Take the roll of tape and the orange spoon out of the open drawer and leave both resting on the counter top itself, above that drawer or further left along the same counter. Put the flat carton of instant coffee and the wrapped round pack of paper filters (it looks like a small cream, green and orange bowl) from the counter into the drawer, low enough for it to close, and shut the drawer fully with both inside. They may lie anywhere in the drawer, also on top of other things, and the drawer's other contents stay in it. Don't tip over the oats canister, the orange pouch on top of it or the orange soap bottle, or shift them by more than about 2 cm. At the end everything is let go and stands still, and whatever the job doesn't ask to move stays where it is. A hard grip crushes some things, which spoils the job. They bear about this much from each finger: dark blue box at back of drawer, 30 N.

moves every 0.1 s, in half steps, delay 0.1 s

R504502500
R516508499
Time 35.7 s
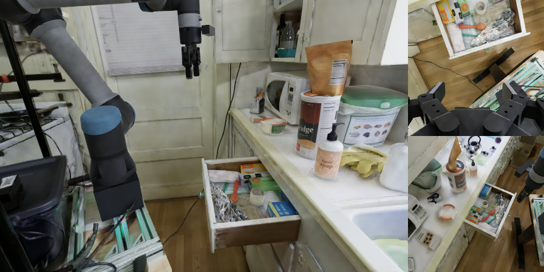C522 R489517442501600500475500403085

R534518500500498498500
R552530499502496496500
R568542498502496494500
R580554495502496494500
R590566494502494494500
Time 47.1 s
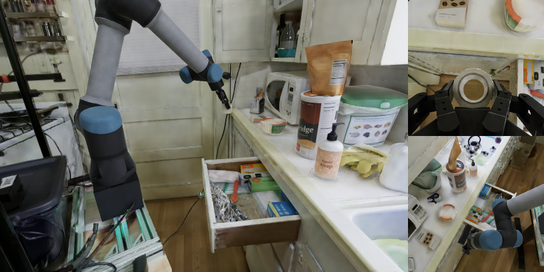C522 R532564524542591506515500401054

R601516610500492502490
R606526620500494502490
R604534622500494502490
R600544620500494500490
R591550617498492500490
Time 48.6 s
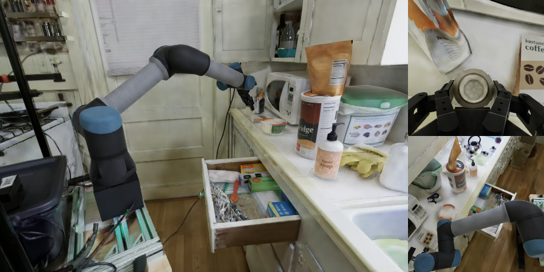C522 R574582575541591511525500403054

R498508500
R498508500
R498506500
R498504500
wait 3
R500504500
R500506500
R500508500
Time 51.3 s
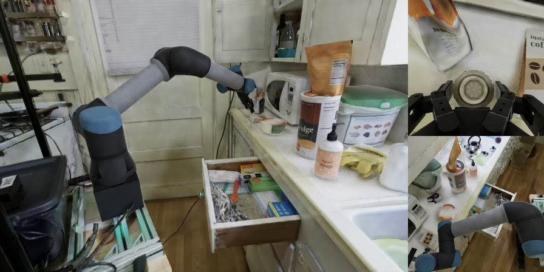C522 R574586575540591511526500403075

R500486500500500500510
R500474500
R502462500
R502458500
R502454500
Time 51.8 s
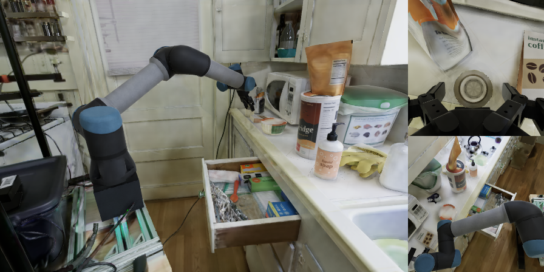C522 R574582575540591511526500403085

R502454500
R502452502
R504452502
R504460502
R502460500
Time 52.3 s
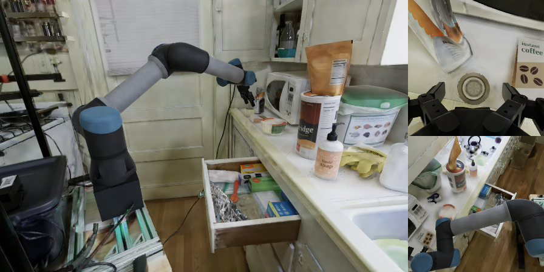C522 R574575575540591511526500403085

R502458500
R502450500
R502452502
R502452502
R502462500
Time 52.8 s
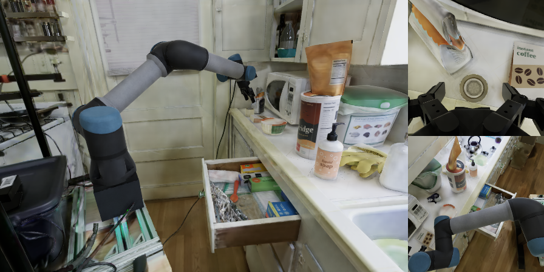C522 R573569575540591511526500403085

R502474500
R502482500
R502486502
R502486500
R502486500
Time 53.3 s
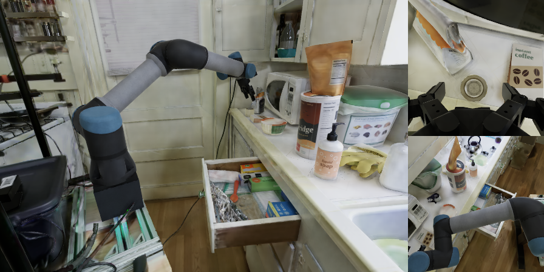C522 R574567575540591511526500403085

R502490500
R502496500
hold
hold
R505510482498504502500
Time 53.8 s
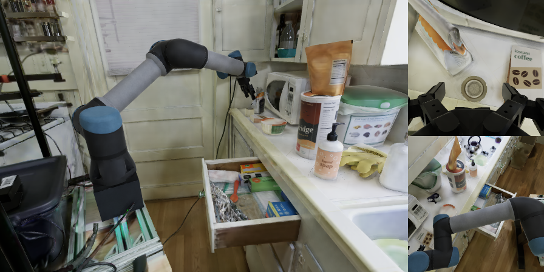C522 R574566575540591511526500403085

R516536439498512506500
R525568386497520512500
R525588350497526516500
R515580353497526516500
R505558393499520512500
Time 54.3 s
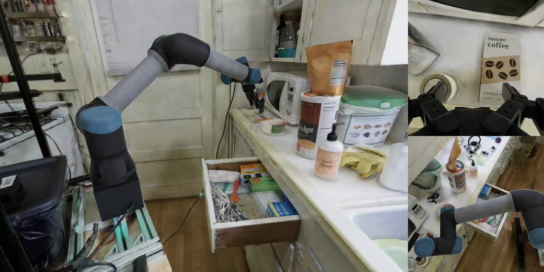C522 R578580551533594503512500401085

R501524450500510506500
R499506488
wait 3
R502506500
R504514500
R506518500
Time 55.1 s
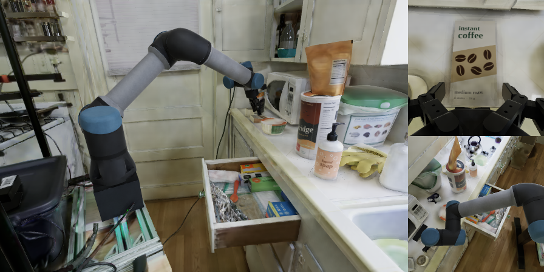C522 R578583545531595502507500400085

R506520500
R506522500
R504522502
R504520502
R504518500
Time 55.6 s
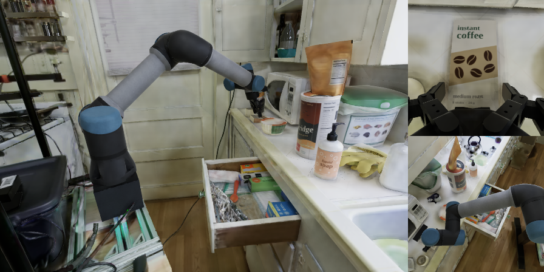C522 R579586545531595502507500400085

R504518500
R504518500
R504518500
R504518500
R502516500
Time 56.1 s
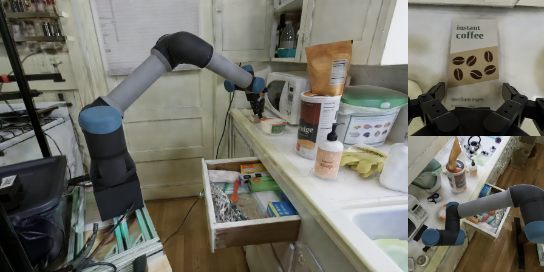C522 R580588545531595502507500400085

R502516502
R502514500
R502516500
R502516500
R502516500
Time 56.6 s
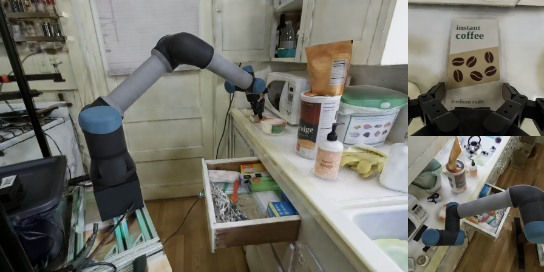C522 R580589545531595502507500400085

R502516500
R502516500
R502516500
R502514500
R502514500
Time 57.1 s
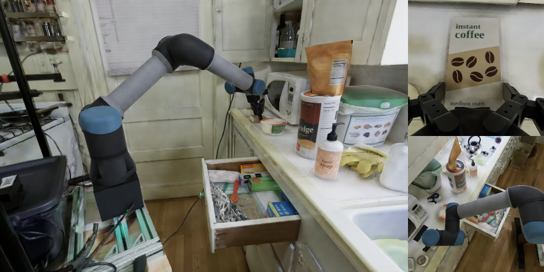C522 R580590545531595502507500400085

R502512500
R502508500
R502506500
R500506500
hold
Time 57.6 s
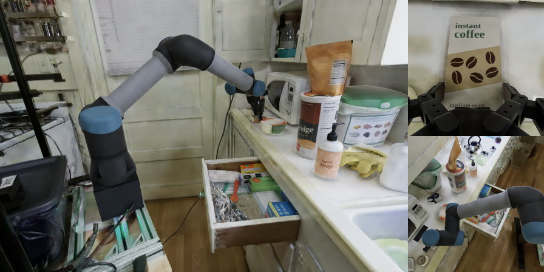C522 R581592545531595502507500400085

hold
hold
R500500500500500500460
R500500500500500500460
R500500500500500500460
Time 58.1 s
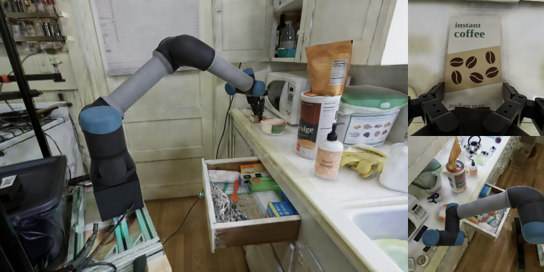C522 R581591545531595502507500400071

R498498498500500500460
R498498500500500500460
R498498498500500500460
R494486498
R488476499
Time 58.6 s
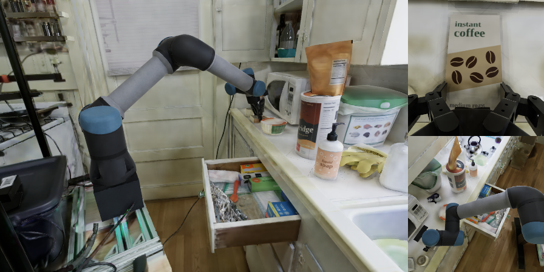C522 R581591545531595502507500400071

R484466499
R484466499
R484464499
R482462499
R482460499
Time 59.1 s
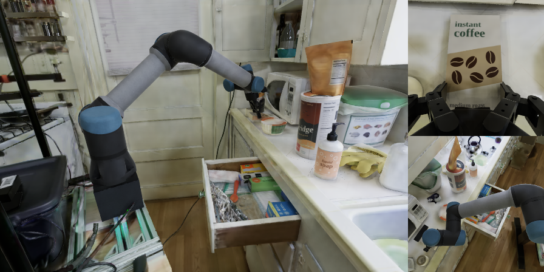C522 R578585545531595502507500400071

R482462499
R488472499
R492482500
R494488500
R496488500
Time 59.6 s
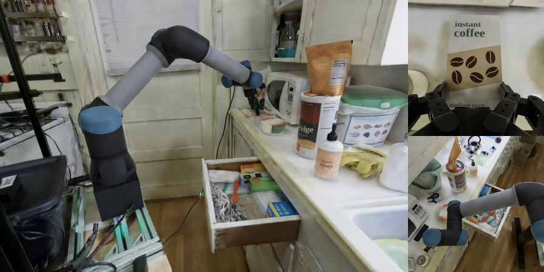C522 R576581544530595502507500400071

R496488500
R498490502
R498490502
R498490502
R498492500
R498494500
hold
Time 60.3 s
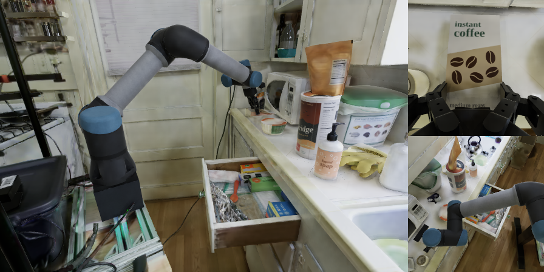C522 R575580544531595502507500400071

hold
hold
R500496492
R500490470
R500480438
R498468404500500502490
